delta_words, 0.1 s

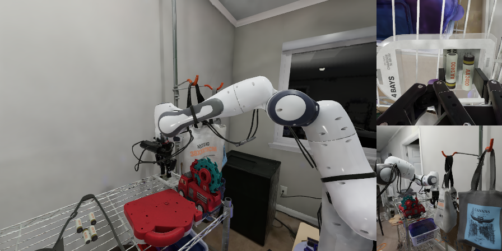R -111 363 701, 1 100 -1, -73 1 68, 41. Camera 385, 0 17 99, 100 0 0

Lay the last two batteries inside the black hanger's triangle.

R left 3 down 6 away 3 tipaway 0 close 1
